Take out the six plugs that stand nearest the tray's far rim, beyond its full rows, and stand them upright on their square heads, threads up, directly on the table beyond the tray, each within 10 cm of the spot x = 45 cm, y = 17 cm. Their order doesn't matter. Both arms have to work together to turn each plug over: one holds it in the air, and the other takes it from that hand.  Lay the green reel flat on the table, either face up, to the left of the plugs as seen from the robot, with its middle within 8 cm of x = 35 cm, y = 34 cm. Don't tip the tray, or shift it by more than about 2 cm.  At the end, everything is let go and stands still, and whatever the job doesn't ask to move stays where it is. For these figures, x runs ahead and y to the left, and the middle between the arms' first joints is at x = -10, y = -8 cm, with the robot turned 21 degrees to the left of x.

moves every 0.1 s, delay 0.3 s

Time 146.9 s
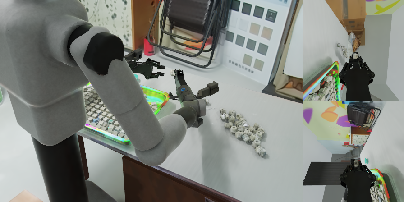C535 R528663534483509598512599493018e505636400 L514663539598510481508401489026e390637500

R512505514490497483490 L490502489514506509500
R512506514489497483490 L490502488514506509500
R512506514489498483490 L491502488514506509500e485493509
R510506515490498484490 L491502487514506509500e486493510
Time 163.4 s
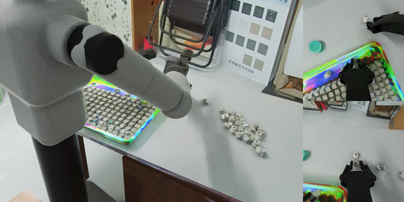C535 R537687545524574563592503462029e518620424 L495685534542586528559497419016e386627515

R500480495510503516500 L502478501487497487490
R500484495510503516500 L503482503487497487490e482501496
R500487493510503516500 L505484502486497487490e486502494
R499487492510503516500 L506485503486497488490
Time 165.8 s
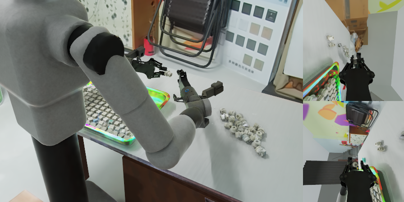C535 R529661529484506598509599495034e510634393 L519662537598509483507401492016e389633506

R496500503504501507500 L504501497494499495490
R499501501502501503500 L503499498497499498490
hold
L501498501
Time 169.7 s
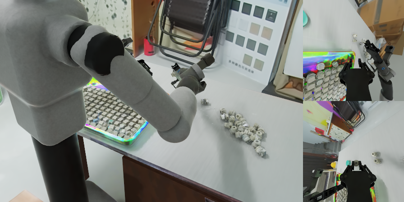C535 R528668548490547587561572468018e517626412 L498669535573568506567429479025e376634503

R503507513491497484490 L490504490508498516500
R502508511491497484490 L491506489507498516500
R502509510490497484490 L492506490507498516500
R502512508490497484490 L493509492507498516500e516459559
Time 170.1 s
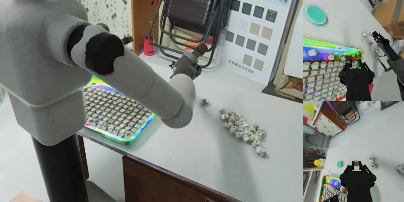C535 R529672553499561580578550462018e517622421 L492671531553583517584451476025e381633505

R502511506492498486490 L494510497507498515500
R501508503495499491490 L492507509509499512500
R501506502495499492490 L496504510508500509500
R502507501495499492490 L498507503505499509500
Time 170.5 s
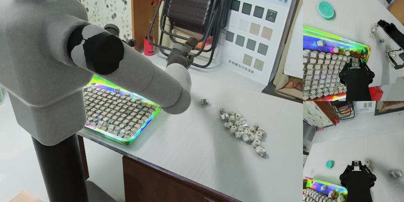C535 R530677556511570571588526460018e516618429 L490675525533592523593472478025e389624517

R500505501496498493490 L499505504505499508500e530464518
R502506500496499493490 L500504504505500507500
R502503500497499495490 L501502505504500505500
R500503500497499495490 L500504502503499506500e523480503
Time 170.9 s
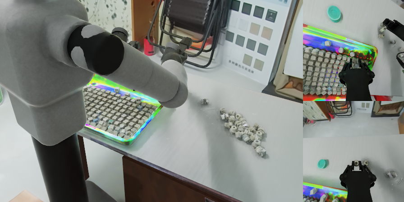C535 R530680556518573566591513461018e514617433 L488678526520593530597486478025e399608530

R502504500496499493490 L500505502504499508500
R500504501497499494490 L502502504505500506500
L501501504503500503500
Re503495502 L500501503
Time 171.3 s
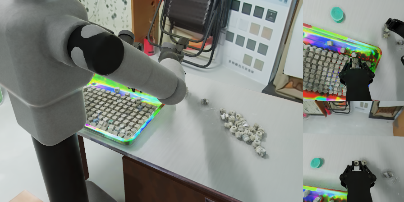C535 R530682556523574563593503462018e513616435 L488680527511593535598497478025e408600533

Re504495501
R504499500
hold
hold
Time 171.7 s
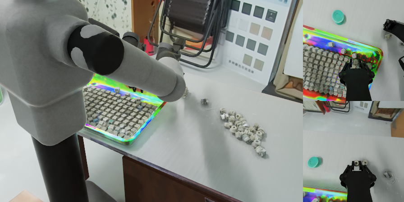C535 R530682556525574562593500463018e513615437 L488680527509592537598500478025e412596533

hold
hold
hold
hold
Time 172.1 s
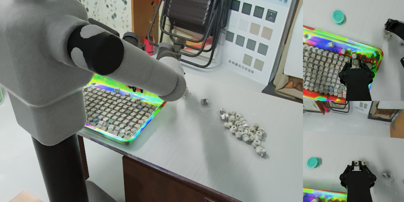C535 R530682556525574562593500462018e513614437 L488680528508592537598500478025e412596533

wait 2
R500506499 L500505502500500500505
R500512499 L500511505500500500505
R497516499 L499516505
R496516500 L498517503
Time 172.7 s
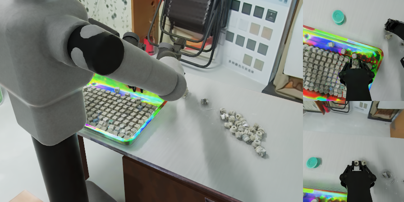C535 R531683556526574562592500462018e513614437 L488680528509592537598500478026e412597533

R497516500 L498517501
R497516500 L499517500
R496513500 L499513499
R497508500 L498508499e498510496
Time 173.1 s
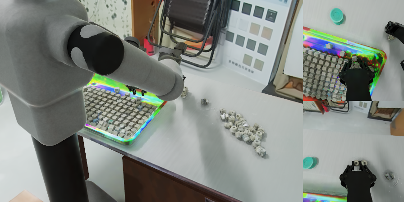C535 R532688556526574562592500462018e511615438 L488686530509592537598500479029e412599532

R497504500499500501514 L499504499500500500480e497509497
R497502501500500501513 L499502499499499500480
R497500501500499500509 L499501501500499500488
R498499501 L499501501500499500492
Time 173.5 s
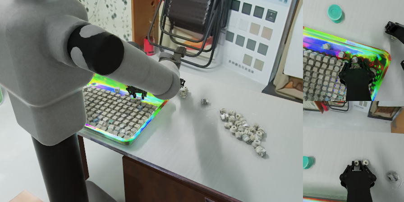C535 R531692556526575562592500462020e509615439 L488690529509592537598500478022e412601531

R497500501 L499501500500500500492
R498499501 L499500500500500500492
R498500501
R498492501 L500493499
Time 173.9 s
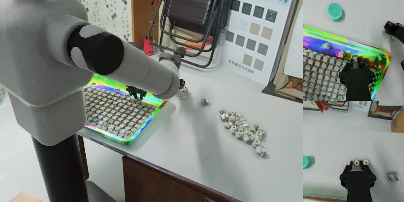C535 R531692556526574562592500462029e509615440 L488690529508593537598500479018e412602530

R499484500 L500486499
R501474501503501505500 L503475500498501495490
R501469501506502509500 L504468501496502491490
R502469499509503512506 L506470503494504487490
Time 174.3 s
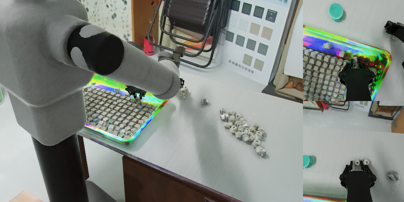C535 R530689556525575561593500463029e511615438 L488688529508593537598500479018e410601531

R500474496510503515506e519501477 L510473503492505483490
R501480492510503516500e518502475 L509479504491504483490e457505505
R503482491510502515500 L509483503491504483490e459511500
R501485488510503516500 L510488503491504483490
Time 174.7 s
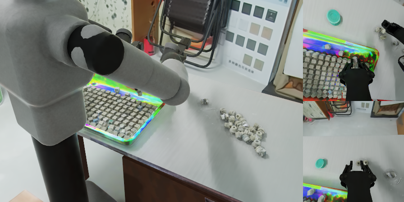C535 R530678556514571569589521460034e517616431 L491676530527592528595480475018e399598535

R503486485509504516500 L511489505492504483490
R502489483510503516500 L512491505492504484490
R503490482510503516500 L512492505491504484490e476516490
R503494480509503516500 L513494508491503484490e479520488
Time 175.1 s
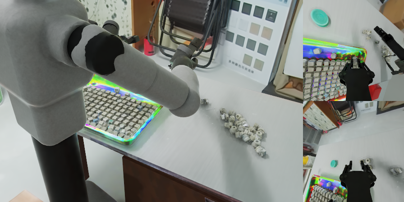C535 R530671551501563578580546462035e522618420 L496670532552584514584453472018e385601535

R503494481510503516500 L513497509491502484490
R504496480510504516500 L514497508491503484490
R504497479509504516500 L514497508491504484490
R503497479509503516500 L514497509492504484490e499519489
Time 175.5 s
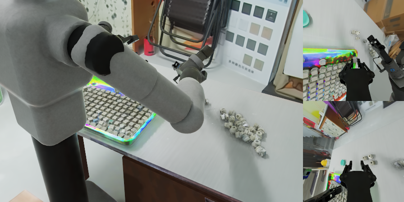C535 R531667544490549587565569468035e523622409 L502667533572570500568431474018e377605532

R504497480509503516500 L515497509492503484490e503523487
R504497480509504516500 L515497506490503484490
R503497479509504516500 L515497506491503484490
R500497480509503515500 L515498506492503485490
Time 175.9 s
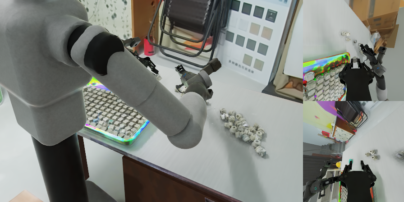C535 R531664536484533593544587477035e521625399 L509664536586549488546414480018e376610529

R499497484508502512500 L513499504493503488490
R499499488505502510500 L511499503495502490490e518514490
R498501494504503509500 L510498501496502491490e517514490
R495500500505502508500 L509499500495502491490
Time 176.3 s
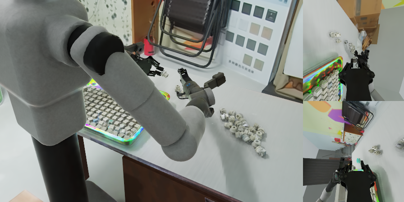C535 R531662529482517597524596488035e518628393 L515663537594527478525404489018e382616526

R494500502505501508500 L507500500495501492490
R496501502504502507500 L507499500496501493490
R498502501502502505500 L505499499498501496490
R498501501503501506500 L505499499498501495490
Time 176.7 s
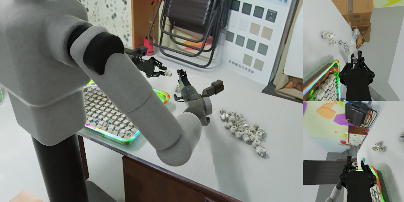C535 R529661528483508598512599494035e516630392 L518662537596512474511401495018e389620523

R498500502504501507500 L505498497497502493490
R497502503503501506500 L505500497497502494490
R499501501502501503500 L503500499498501497490
hold
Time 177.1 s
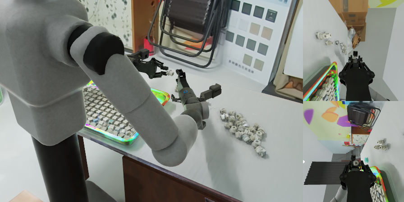C535 R528661529484502599503600499035e513632393 L520662536596503472503400499018e394621521

R502501499 L501498500
L501498500
L501498500
L501498500
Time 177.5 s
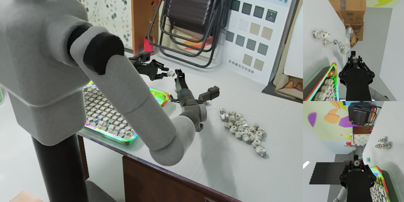C535 R527661529484499599500600501035e512632394 L520662536596500471500400500017e397622520

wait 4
R496500503
R492499506
R490500507
R489500507
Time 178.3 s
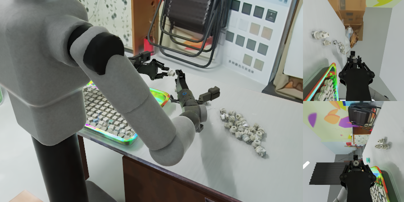C535 R527661530485499599500600501035e512632394 L520662536596500471500400500017e397622520

R491500506
R493500504
R495500502499499500475
R497500501499499500475
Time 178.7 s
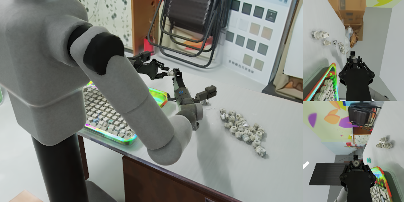C535 R524661532485499599500600501035e511633395 L520662536596500471500400500017e397622520

R498499501500500500485
R498499500500500500492
R498499500500499500492
R498499500500499500492
